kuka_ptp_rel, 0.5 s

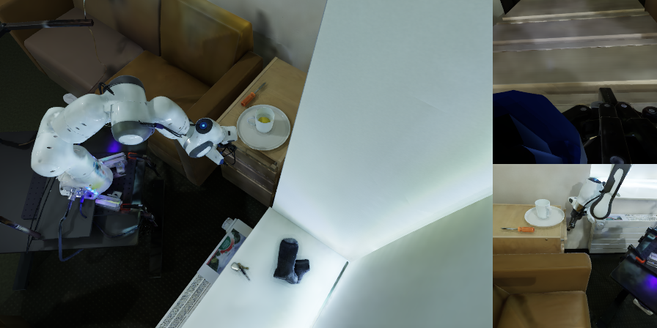R joints -1 51 12 -119 -26 187 -14, 587 196 -3, 27 25 -93, -70 72 -1, 0. Camera 626 -601 1354, 2 46 -89, 100 -6 -1

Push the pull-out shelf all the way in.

PTP_REL {A1 -0.29, A2 0.61, A3 0.35, A4 0.65, A5 -0.35, A6 0.24, A7 -0.47}
